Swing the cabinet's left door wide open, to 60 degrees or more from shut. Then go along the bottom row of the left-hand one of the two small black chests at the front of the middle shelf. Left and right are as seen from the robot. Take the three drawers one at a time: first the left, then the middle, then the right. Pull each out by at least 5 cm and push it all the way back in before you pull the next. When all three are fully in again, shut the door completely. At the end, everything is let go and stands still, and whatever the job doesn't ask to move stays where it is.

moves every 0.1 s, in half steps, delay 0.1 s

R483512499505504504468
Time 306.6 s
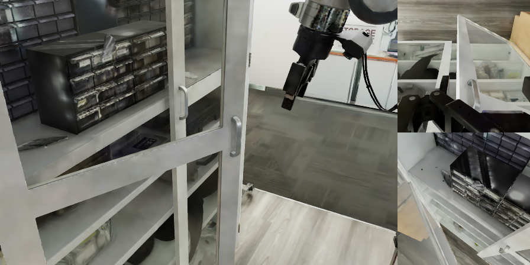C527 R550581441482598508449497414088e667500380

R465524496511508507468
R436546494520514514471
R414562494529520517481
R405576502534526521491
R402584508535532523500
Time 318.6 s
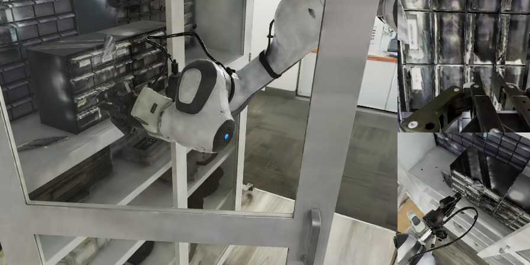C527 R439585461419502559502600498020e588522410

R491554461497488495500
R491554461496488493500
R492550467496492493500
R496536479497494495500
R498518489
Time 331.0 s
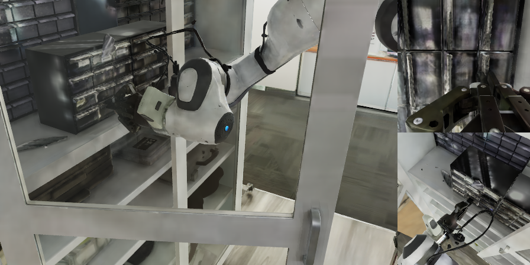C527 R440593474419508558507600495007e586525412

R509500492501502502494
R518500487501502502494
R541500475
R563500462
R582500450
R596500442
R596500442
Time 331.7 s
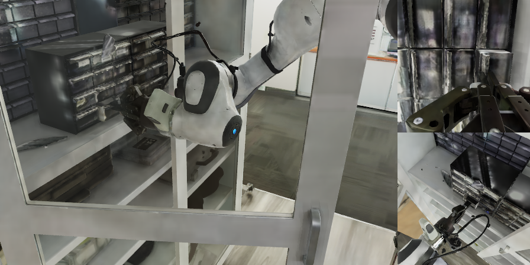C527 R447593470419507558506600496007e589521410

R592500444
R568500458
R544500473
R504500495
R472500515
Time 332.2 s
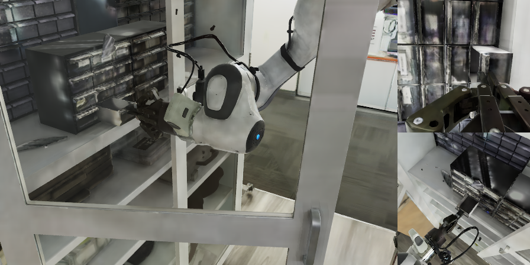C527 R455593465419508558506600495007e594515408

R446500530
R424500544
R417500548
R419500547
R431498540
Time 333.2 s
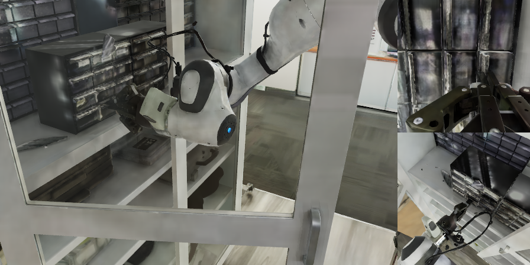C527 R441593473419507558505600495007e586525412

R487496506
R490496503
R494496501502502499514
R496496500500502500514
R496496500500502500513
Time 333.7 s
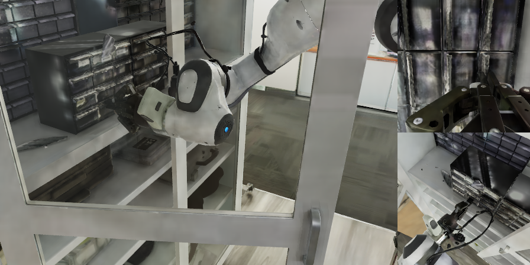C527 R440592474419507558505600496016e585526412

hold
hold
hold
hold
hold
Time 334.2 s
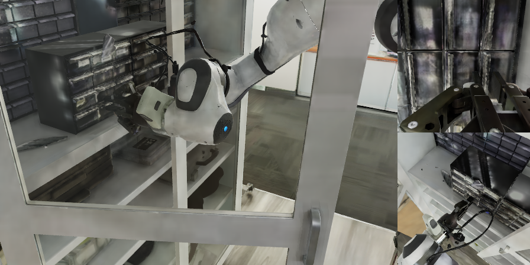C527 R440592474419507558506600495020e585526412

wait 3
R509500504
R519498505499500498500
R539500518499502498500e517478490
R559500532499504498500e527468491
R571500551499506498500
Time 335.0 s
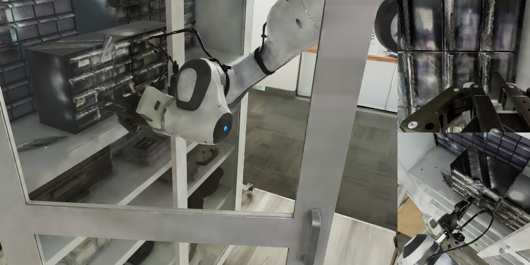C527 R441593476420508559507600496020e585526413

R575498558497506499500
R564496548
R550496535
R535496519
R524498504
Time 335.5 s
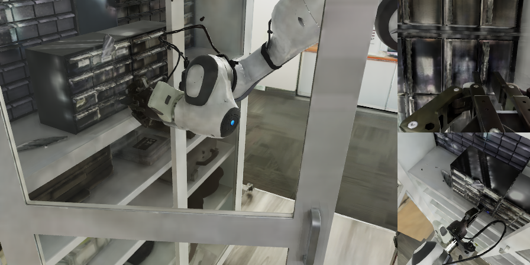C527 R448593487423508563507600496020e587525414

R515498498
R509498495
R505496497
R502496499
R502496499
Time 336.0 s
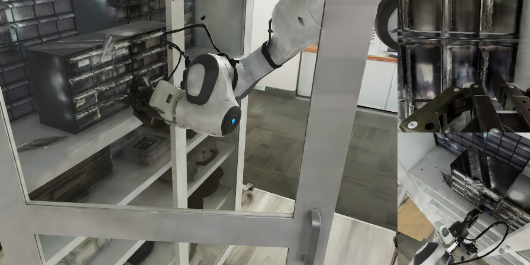C527 R448593487423508563507600496020e587525414

R502498499
R502498499
hold
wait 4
R503498498498498504480
R505498497498498504480
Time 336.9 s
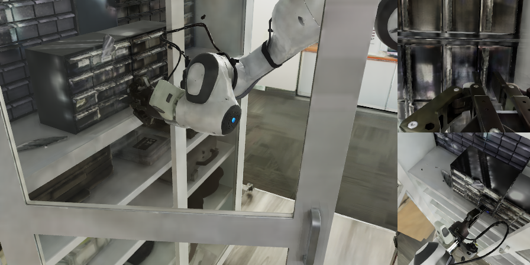C527 R448593487423509563507600496017e587525414

R505498497498498504483
R507500496497498502493
R514500492497498502493
R521500488497498502493
R543500474
R565500461
R587500447
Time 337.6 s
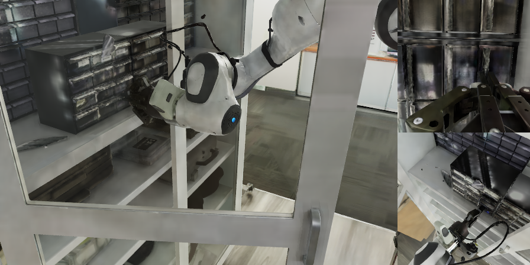C527 R449593487423509563507600495007e588523414

R604500437
R606500436
R603500438
R579500452
R556500466
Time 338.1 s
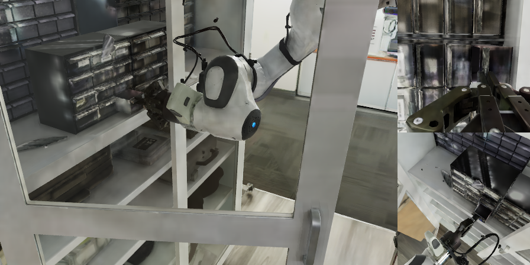C527 R460593480423509563507600495007e594516411

R517500490
R484500508
R458500523
R436500537
R429500541
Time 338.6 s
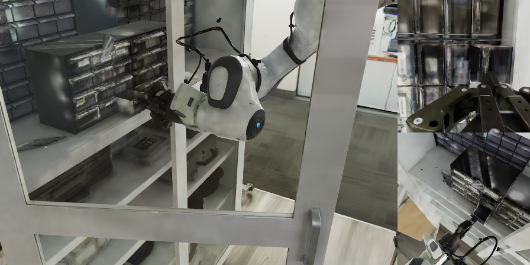C527 R458593481423509563507600494007e594517411

R431500540
R443500533
R454500528
R466498521
R476498515
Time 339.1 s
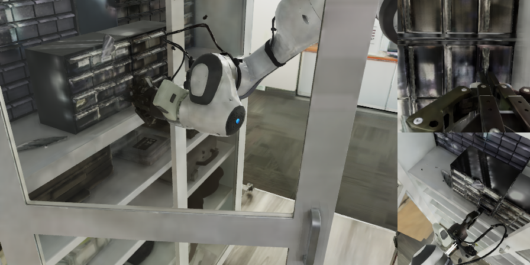C527 R449593487422508562506600494007e588523414

R486498508
R495498503
hold
R500498500
R500498500500498500514
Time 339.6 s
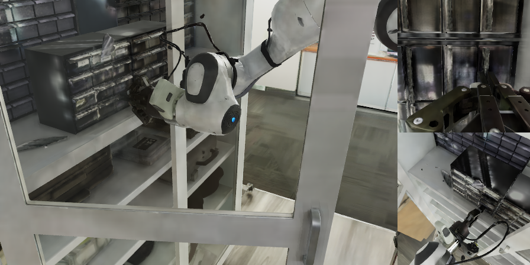C527 R447593488422508562506600494007e587525414

R500498500500498500513
R500498500500498500513
hold
hold
hold
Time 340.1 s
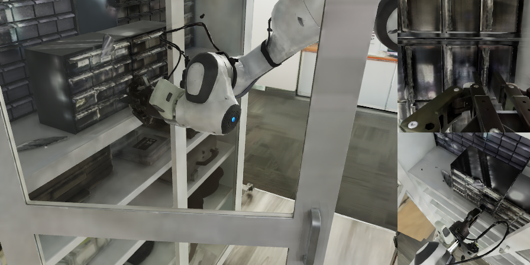C527 R447593487422508562506600494020e587525414

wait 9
R503496498
R507494496
R512492493
R519492489
R529490482
R539490476
R568492461496502500500
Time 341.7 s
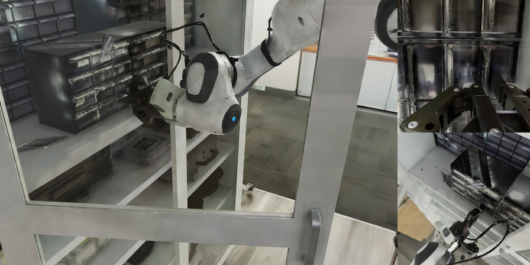C527 R448592487422508562507600495020e588523414

R593492448493506500500
R629488431487510498500
R658484421483516499500
R682482415479520496500
R700480414476524496500
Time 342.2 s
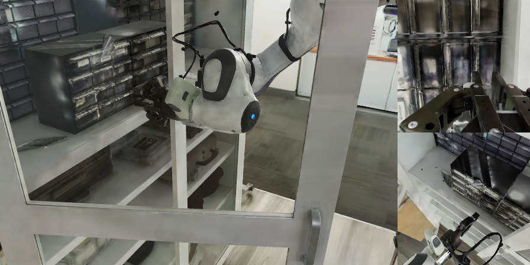C527 R462592478424516563508599485020e599513409

R710480415475526494500
R716482416474528492500
R716486416473528491528
R715490414472528489528
R714494412472528489524
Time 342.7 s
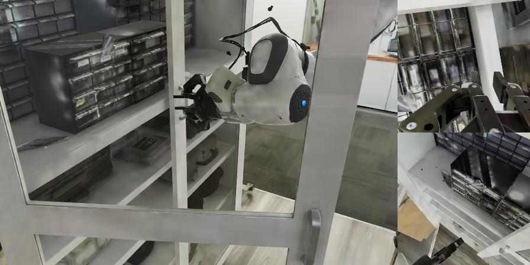C527 R491589464435530570508594466033e623500402

R713496411471528487515
R710500410471526487506
R709502408471526487500
R705506406471526487500
R703512403471526487500
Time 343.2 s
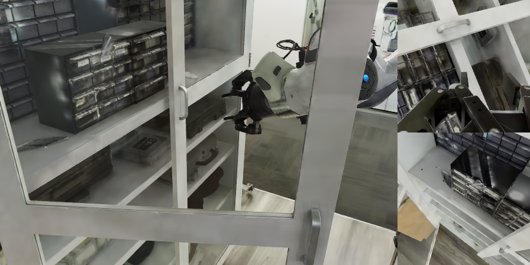C527 R520587448448548571506584446048e652497395

R697518397474528488500
R694526392475530489500
R687532384476532491500
R679538379478534495500
R667540375479536496500e630570526
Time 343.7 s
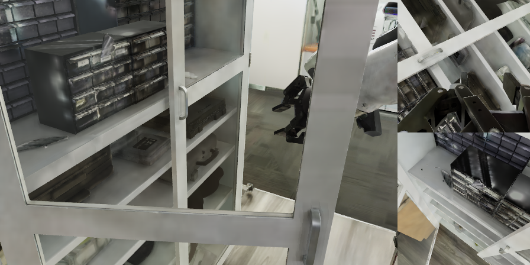C527 R545587426461563568496572431048e680503393

R659542376480538498500e600560530
R644540375480542503500
R634540374480546505500
R614540368479548508500
R596538365479550508500
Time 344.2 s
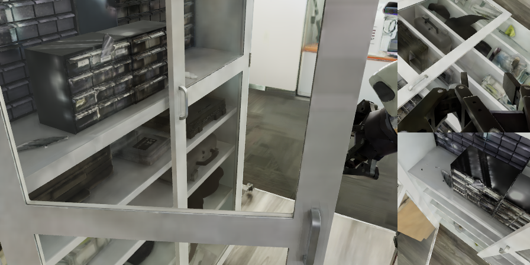C527 R565590397471571564476559423048e691509396

R568536361480552510500
R545538358479552508500
R515540360480554510500
R495542365480558510500
R473542383482564513500
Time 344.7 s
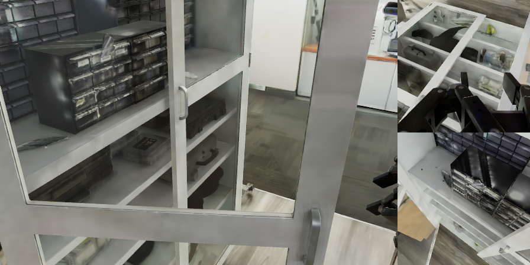C527 R568593367473577558449539424048e682505391

R461544397483566515500
R453544426484570517500
R449542447485572518500
R445540479489574521500
R445536503493576523500
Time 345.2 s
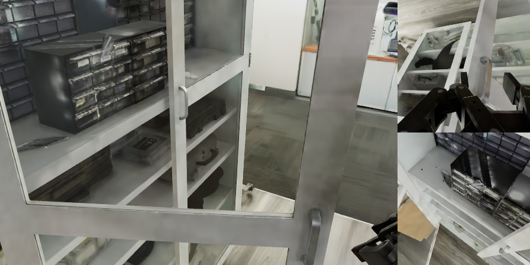C527 R555597349480582554418515445048e660498381

R452538534496572521500
R459540553497566518500
R474542572500554512500
R486542581502542508500
R499538575504528502500
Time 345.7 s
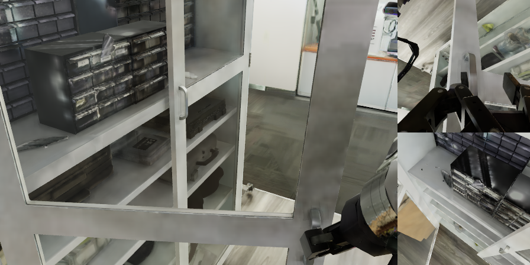C527 R543602355488583554402499479048e644497380

R508534568506516499500
R518528550508510498500
R527524537507506496500
R531522528507504496500
R530520526507504496500
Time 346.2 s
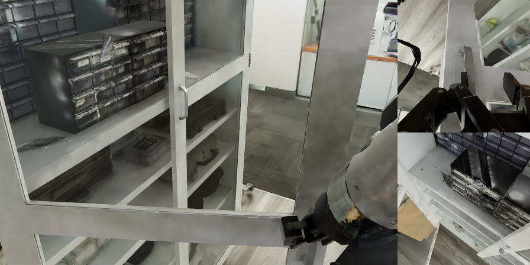C527 R540604360489583554401497485048e640497381

R530518526507504496500
R530518526507504496500
R526514524507502496500
R519506519505502497500
R512498512
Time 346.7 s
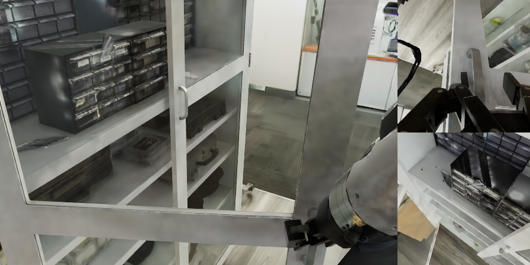C527 R543607363492583556401500486048e641497381

R507494508
R504492502
R503492501
R504496500
hold
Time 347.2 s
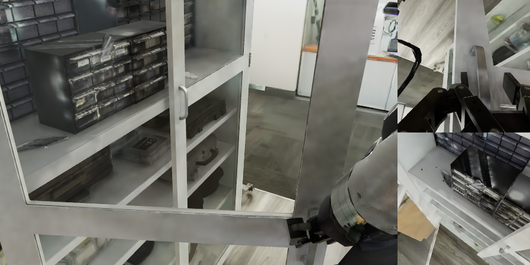C527 R544606364491582557401499486048e642497381

hold
hold
hold
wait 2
R499504503499500498460
R500506507499500498460
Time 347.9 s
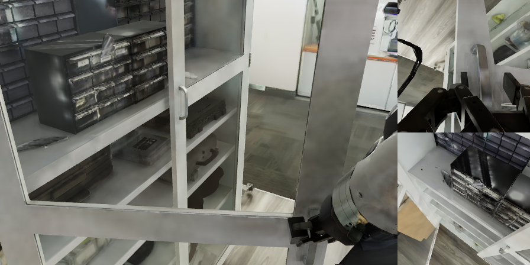C527 R544606364492582557401499486044e642497381

R499506505500500500460
R498504504500498500466
R498504515500496500475
R499502529500494500485
R502502562500488500486
